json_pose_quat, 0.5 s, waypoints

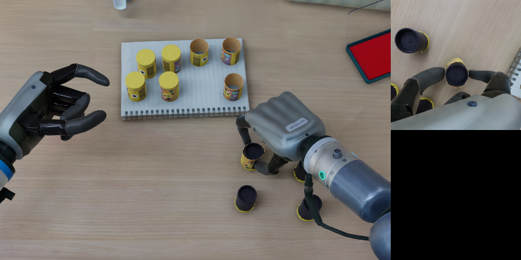R 326 -97 32, -9 23 -97, 90 44 2, 30, tips 15 57 144, 12 122 144, 1 82 87, -17 76 79, -36 79 73. L 334 116 204, 12 -93 35, 96 2 -29, 49, tips 12 44 143, 13 129 145, 21 79 98, 37 78 84, 54 84 80. Camera -8 2 879, 41 -1 -91, 0 -100 1
{"right": {"position": [0.326, -0.097, 0.032], "rotation": [0.098, -0.525, -0.842, -0.074], "gripper": 0.030, "thumb": [0.015, 0.057, 0.144], "index": [0.012, 0.122, 0.144], "middle": [0.001, 0.082, 0.087], "ring": [-0.017, 0.076, 0.079], "little": [-0.036, 0.079, 0.073]}, "left": {"position": [0.334, 0.116, 0.204], "rotation": [0.525, 0.303, 0.482, -0.633], "gripper": 0.049, "thumb": [0.012, 0.044, 0.143], "index": [0.013, 0.129, 0.145], "middle": [0.021, 0.079, 0.098], "ring": [0.037, 0.078, 0.084], "little": [0.054, 0.084, 0.080]}}

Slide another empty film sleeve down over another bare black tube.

{"right": {"position": [0.325, -0.097, 0.061], "rotation": [0.149, -0.541, -0.820, -0.112], "gripper": 0.025, "thumb": [0.015, 0.056, 0.144]}, "left": {"gripper": 0.055, "thumb": [0.012, 0.045, 0.143], "index": [0.014, 0.128, 0.145]}}
